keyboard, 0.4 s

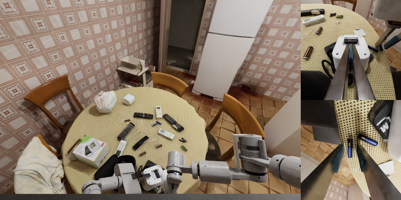R 88 863 171, 0 100 0, -21 0 98, 27. L -17 802 261, 72 60 33, 41 0 -91, 0. Base. Camera 879, 0 66 75, 100 0 0

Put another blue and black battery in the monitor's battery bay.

R> f2 x25
